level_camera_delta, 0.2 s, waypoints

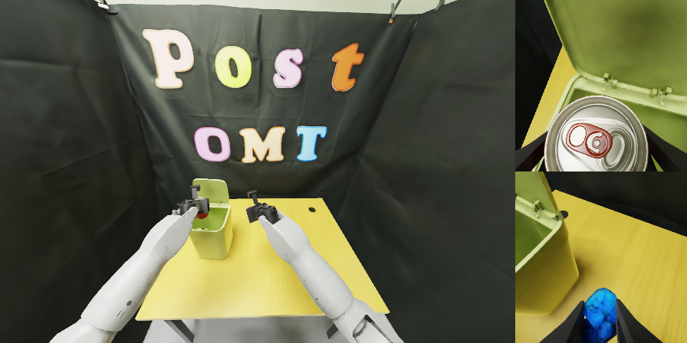R -28 565 538, -37 61 70, 89 0 46, 27. L -300 552 563, -15 61 78, 98 1 18, 64. Base. Camera 914, 0 52 86, 100 -1 0

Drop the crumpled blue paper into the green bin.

R479498492498497501495 L505537498498500500495 B500500500
